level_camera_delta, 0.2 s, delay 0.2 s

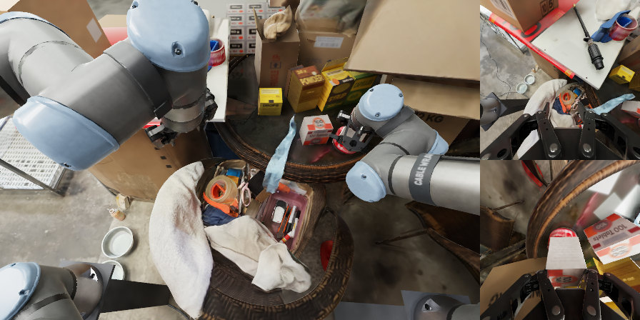R 371 620 486, 28 85 45, -85 1 52, 64. L -138 406 313, -22 93 31, 81 0 58, 64. Camera 739, -3 86 51, 100 3 0

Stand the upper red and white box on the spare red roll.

R499497500500500500460 L500500500500500500499
